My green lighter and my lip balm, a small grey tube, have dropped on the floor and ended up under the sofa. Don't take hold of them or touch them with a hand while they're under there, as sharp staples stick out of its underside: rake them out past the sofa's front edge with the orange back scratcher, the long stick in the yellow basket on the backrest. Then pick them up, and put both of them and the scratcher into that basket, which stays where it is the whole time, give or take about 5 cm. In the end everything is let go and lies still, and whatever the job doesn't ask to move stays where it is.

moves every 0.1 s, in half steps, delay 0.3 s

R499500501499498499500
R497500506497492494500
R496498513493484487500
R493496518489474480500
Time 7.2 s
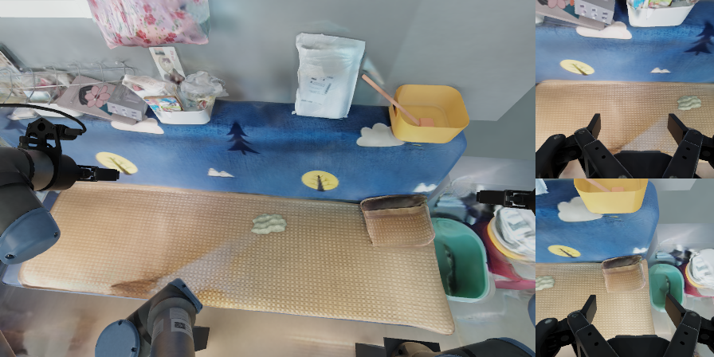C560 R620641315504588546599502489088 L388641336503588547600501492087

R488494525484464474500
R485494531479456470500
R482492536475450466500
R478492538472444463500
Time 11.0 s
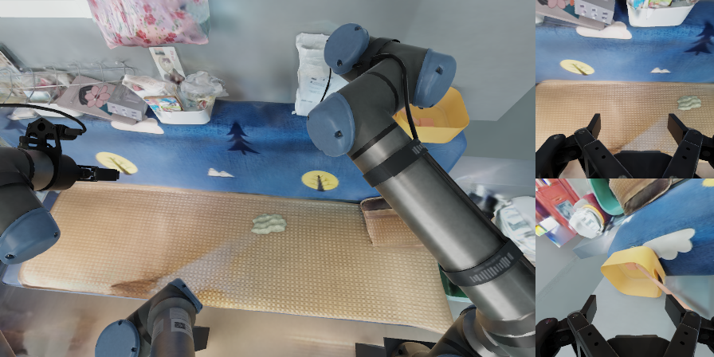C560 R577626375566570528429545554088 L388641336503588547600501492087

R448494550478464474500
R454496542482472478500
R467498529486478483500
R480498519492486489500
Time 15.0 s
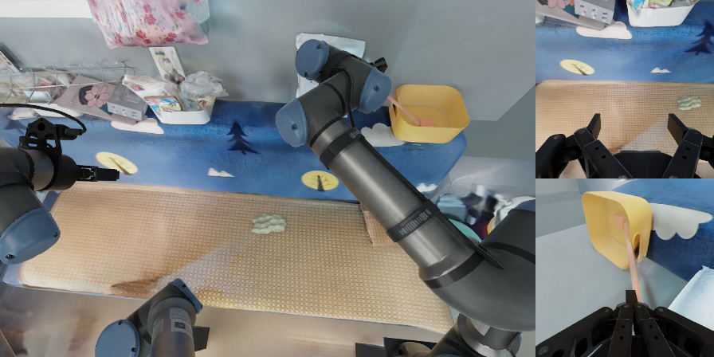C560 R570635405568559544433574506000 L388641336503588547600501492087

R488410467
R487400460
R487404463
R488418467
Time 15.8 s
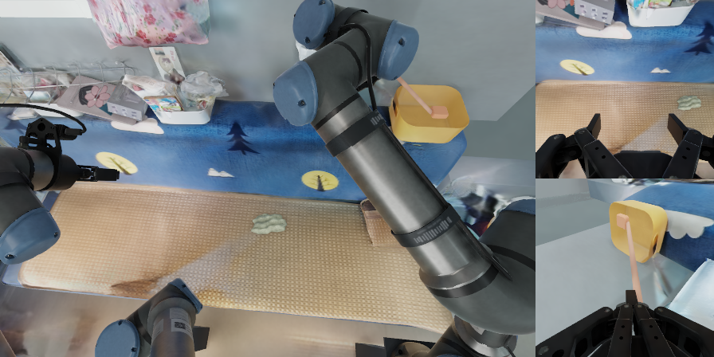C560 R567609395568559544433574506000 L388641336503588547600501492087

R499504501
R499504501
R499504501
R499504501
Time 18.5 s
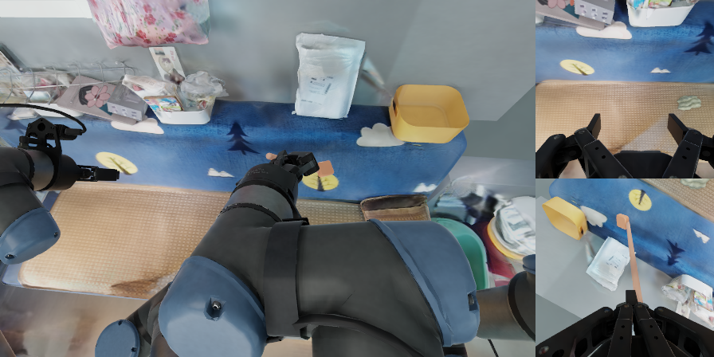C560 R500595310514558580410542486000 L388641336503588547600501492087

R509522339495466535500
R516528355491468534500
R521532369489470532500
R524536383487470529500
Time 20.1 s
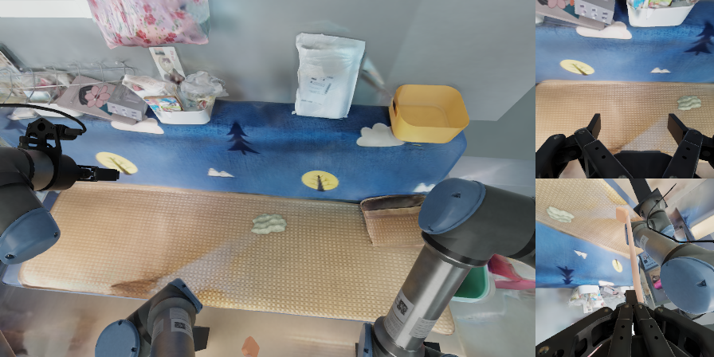C560 R505616231433557547431476431000 L388641336503588547600501492087

hold
hold
R500502497497502500500
R496510484494506500500
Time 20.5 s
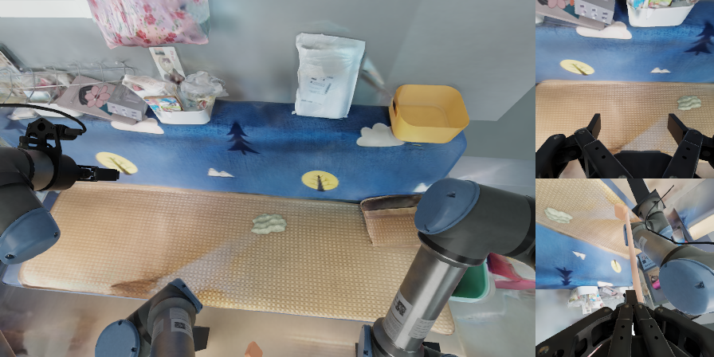C560 R505616231432556548431476431000 L388641336503588547600501492087

R491524467492514500500
R484542449492524500500
R477560433489534500500
R472582422484542501500
R464604416483548502500
R456628417483554502500
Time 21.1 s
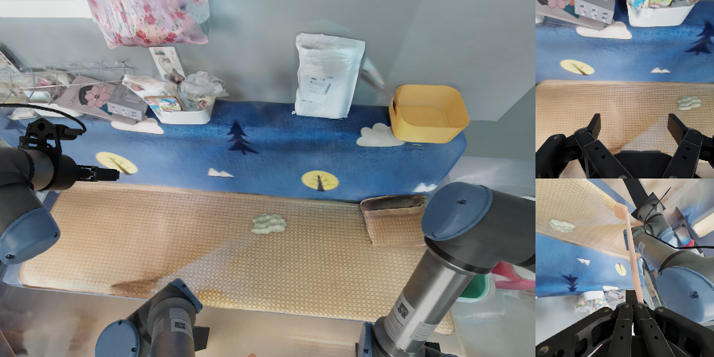C560 R503622223439559553423472443000 L388641336503588547600501492087

R448652420482560504500
R445678428483568505500
R445702442486572508500
R447724459487576510500
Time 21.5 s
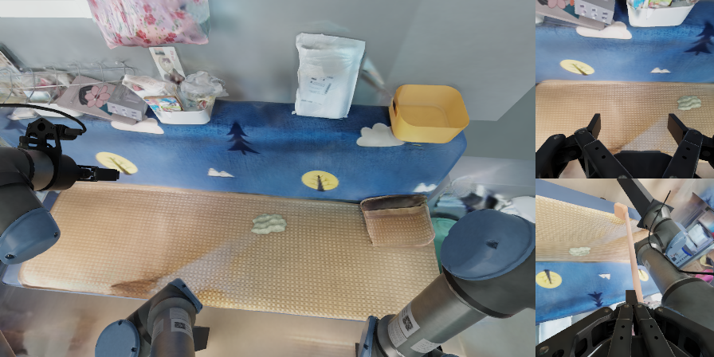C560 R495644207457565563410466474000 L388641336503588547600501492087

R452742479490578513500
R462758498493582513500
R476768518497582511500
R494772537500582511500
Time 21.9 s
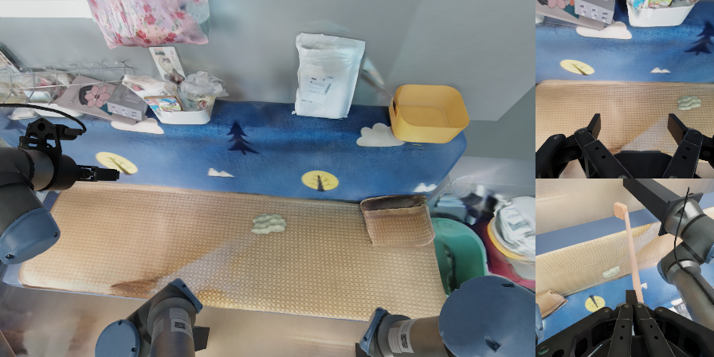C560 R486678199482569570409460515000 L388641336503588547600501492087

R512768553504582513500
R531760564508580511500
R548748570510578510500
R564730575511572509500
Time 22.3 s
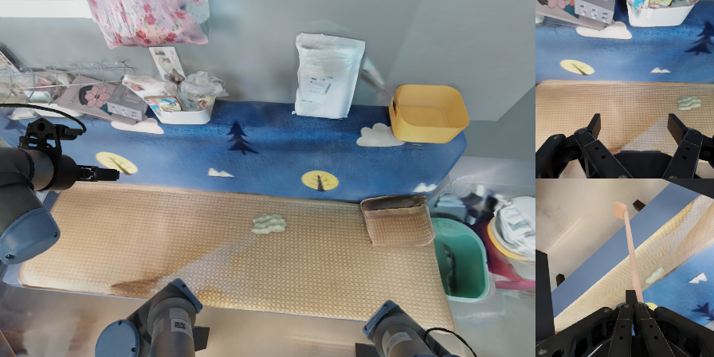C560 R482727202513570570433455558000 L388641336503588547600501492087

R573710574513568507500
R581684570514560506500
R584660561514554503500
R581630553514546503500
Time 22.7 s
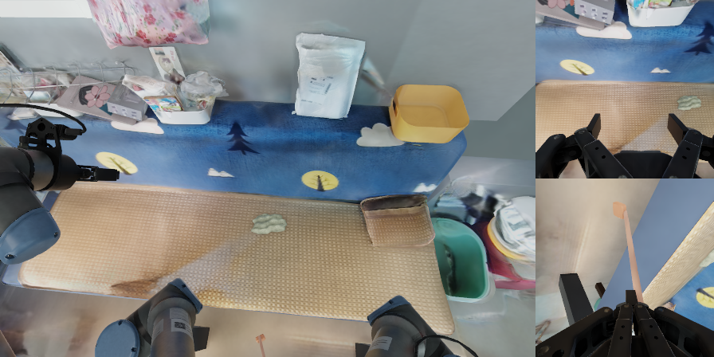C560 R493776216544568559475446580000 L388641336503588547600501492087

R570602541511538503500
R555574531507528502500
R534544518506516500500
R514520509503506500500
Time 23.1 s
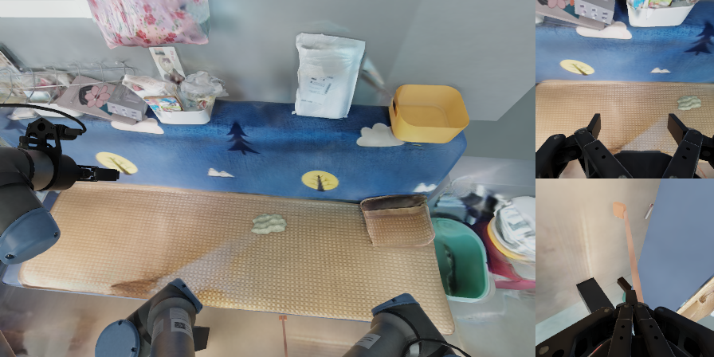C560 R507801226559564549501439579000 L388641336503588547600501492087

R503504503
hold
hold
hold
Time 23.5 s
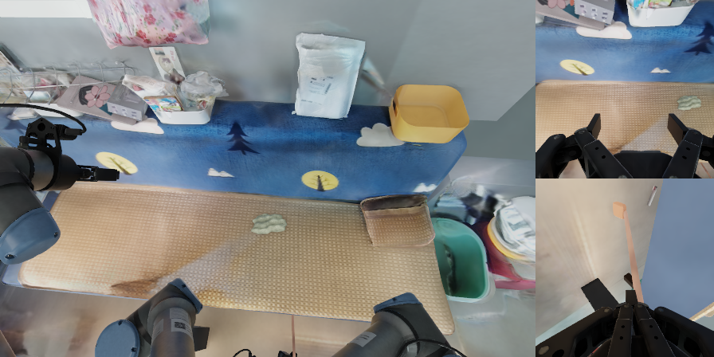C560 R511807228562563546507437577000 L388641336503588547600501492087

hold
R508518517509512497500
R523548550526530492500
R531562561531538489500
R522540540520524492500
R508512511506508497500
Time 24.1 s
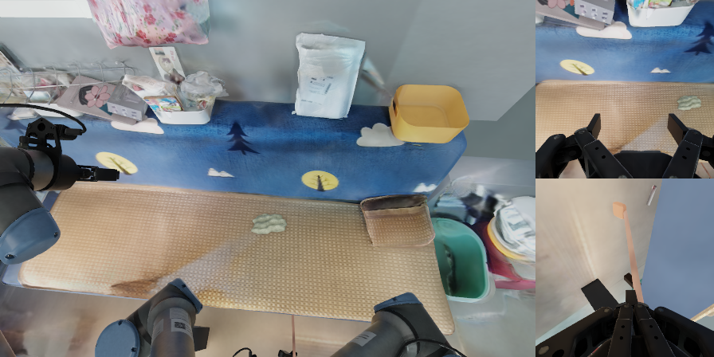C560 R512809230564561546509434575000 L388641336503588547600501492087

hold
hold
hold
R500510506504500499500
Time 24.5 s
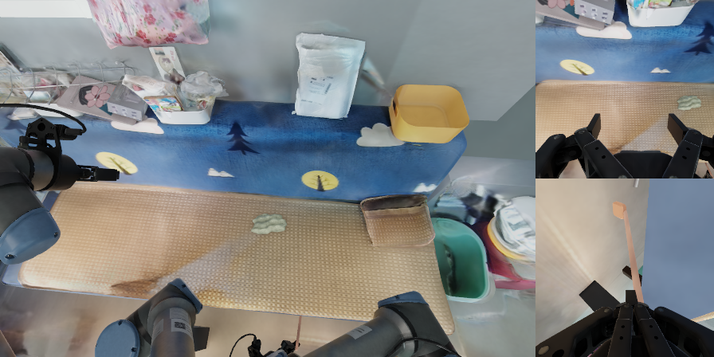C560 R515815237573554543516426565000 L388641336503588547600501492087

R494532523518498496500
R488562545534498492500
R487586565545496490500
R491602578553492488500
R500606583554488490500
R504598579550486491500
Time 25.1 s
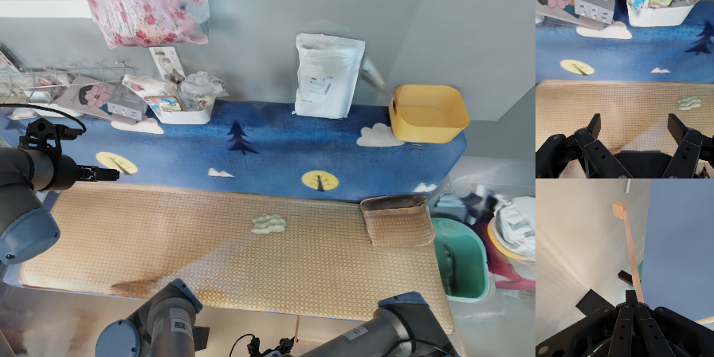C560 R514822242574545550513417555000 L388641336503588547600501492087

R509580567537488492500
R509552544524492493500
R505524520511496497500
R503504506
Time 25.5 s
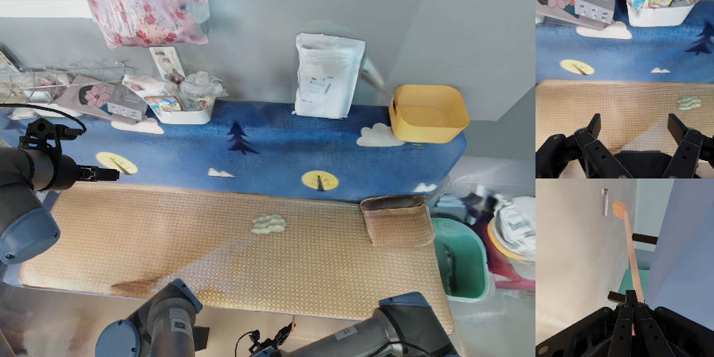C560 R513840256572522566505404527000 L388641336503588547600501492087

hold
hold
hold
hold
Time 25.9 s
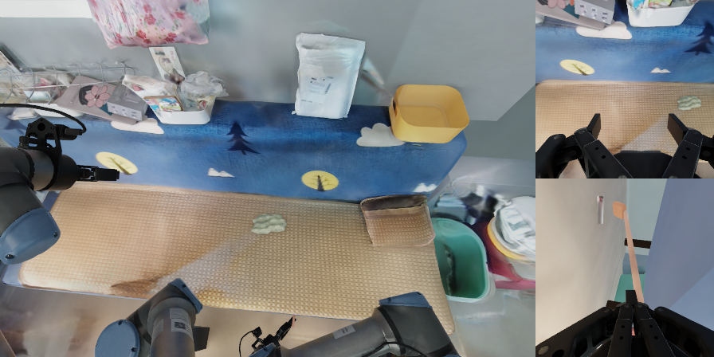C560 R514845260570515570502402519000 L388641336503588547600501492087

R497510506499500501500
R497522511496500501500
R500524514
R503510509487500501500
R501496501480502502500
R493470481472502502500
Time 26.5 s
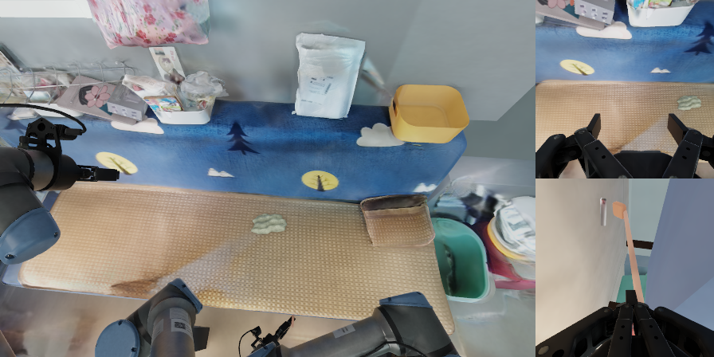C560 R513847261570517570503402520000 L388641336503588547600501492087

R484452463473504504500
R481440452473502504500
R481444452473504504500
R484446454473502504500
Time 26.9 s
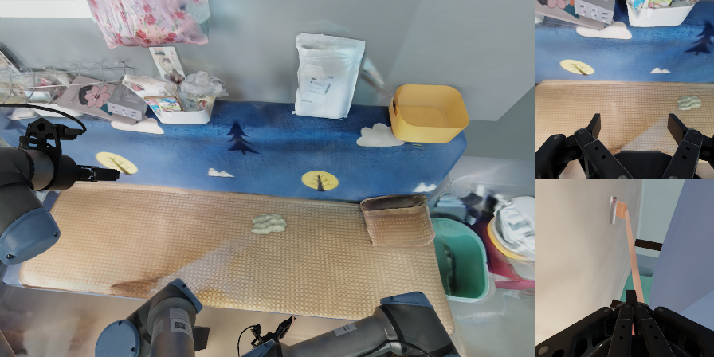C560 R513844259570528565505406535000 L388641336503588547600501492087

R483448456472504505500
R484450460474502505500
R484450460474504505500
R485452464474504505500
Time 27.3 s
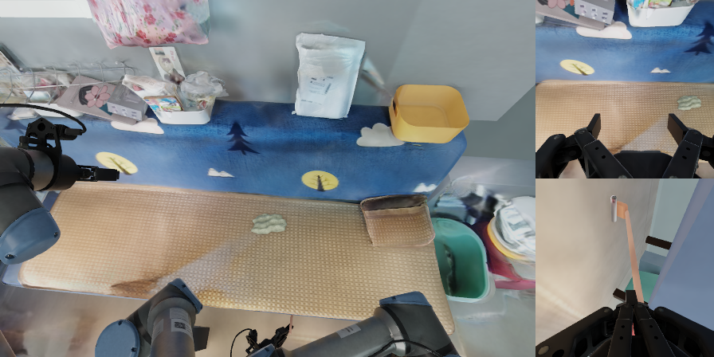C560 R510835251571539559508413548000 L388641336503588547600501492087

R487454463473504507500
R487460466474502505500
R488462464476502504500
R487464466476502504500
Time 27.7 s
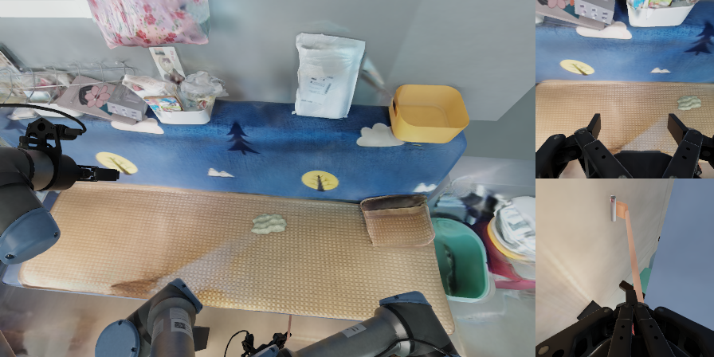C560 R507826244570550550512422561000 L388641336503588547600501492087

R488464464477504505500
R489468463477504505500
R489472460479504504500
R491478464483502502500
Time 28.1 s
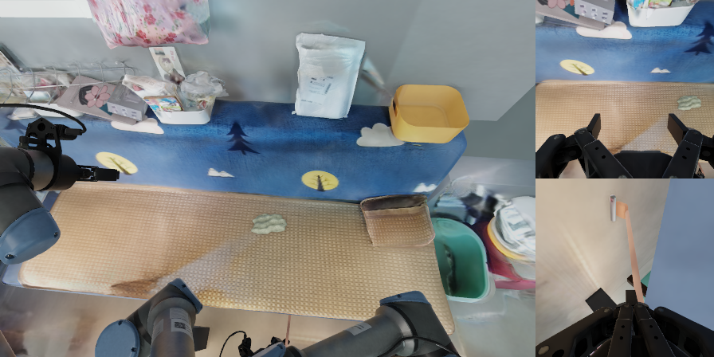C560 R505819238569560541515433573000 L388641336503588547600501492087

R489484469489502503500
R491486470491502503500
R493490479493502501500
R495492477493502501500
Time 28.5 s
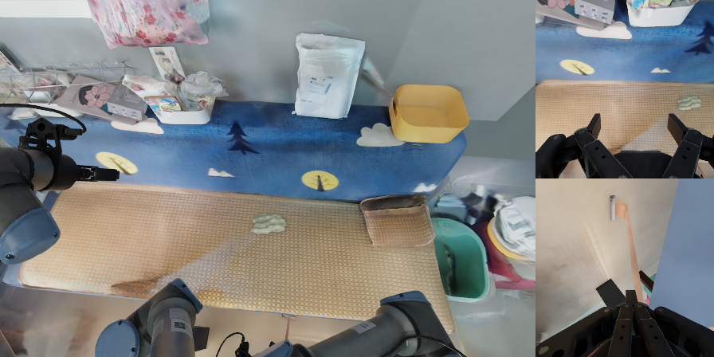C560 R503814231568566532518442580000 L388641336503588547600501492087

R495494474493500501500
R492492469491502503500
R495492474494500503500
R495494474496502501500
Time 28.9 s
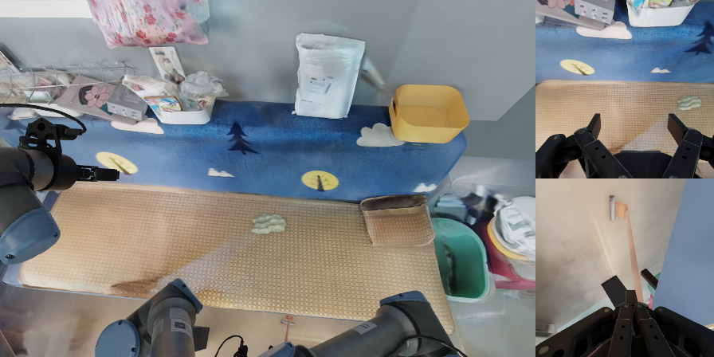C560 R501813227568568528520446582000 L388641336503588547600501492087

R492494472496500501500
R491494467494502500500
R492494472
R494496470496502501500
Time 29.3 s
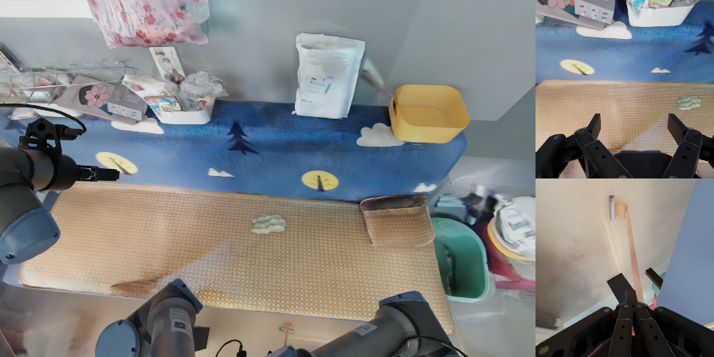C560 R500811221567570525521450584000 L388641336503588547600501492087

R494496470
R492496469496502501500
R492496472
R492496472496502501500
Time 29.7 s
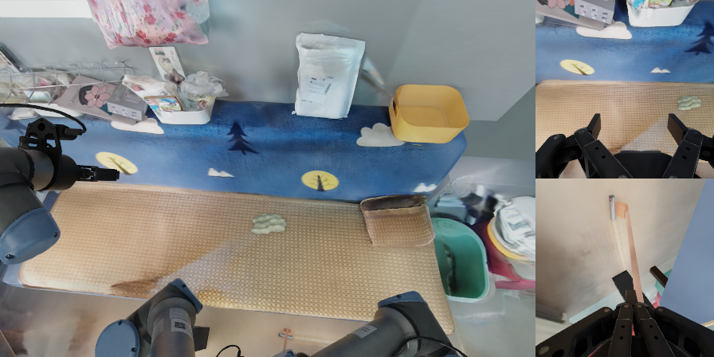C560 R499810216567571522522452585000 L388641336503588547600501492087

R495496477
R496496484
R500488497
R499480504
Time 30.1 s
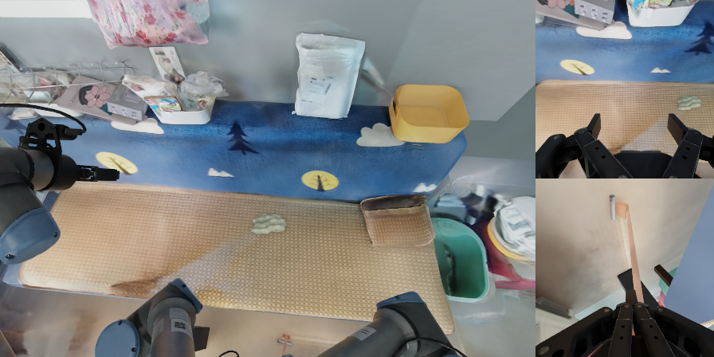C560 R498810212567571521523454586000 L388641336503588547600501492087

R501462510
R500452514
R501446513
R501448513
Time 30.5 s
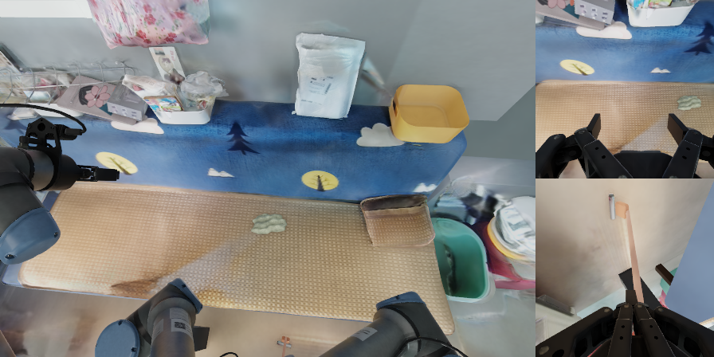C560 R497807211567572520523454586000 L388641336503588547600501492087

R503468506
R501486504
hold
hold
